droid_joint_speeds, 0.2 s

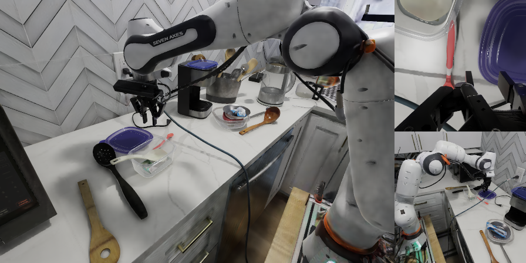R joints 4 24 0 -86 0 112 76, 685 54 99, 0 0 -100, 95 32 0, 37. Camera 157 495 478, 48 -70 -53, -80 -59 5

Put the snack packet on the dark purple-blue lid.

[-0.14, -0.33, -0.02, -0.34, 0.01, 0.02, -0.27, 0.58]
